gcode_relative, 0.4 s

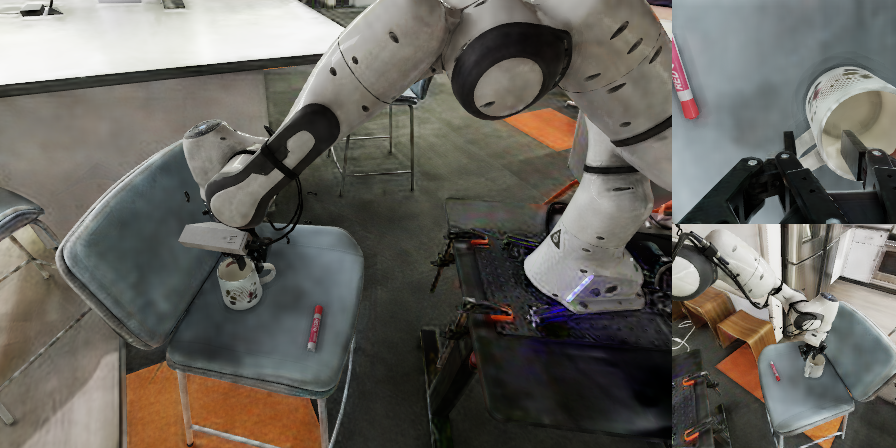R 675 0 120, -12 2 -99, 97 -19 -13, 41. Camera 456 523 750, 4 -74 -67, -100 -8 4

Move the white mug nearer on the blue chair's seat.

G91 G1 X-1.7 Y0.7 Z-18.1 A-0.1 B-0.1 C0.2 S40.6
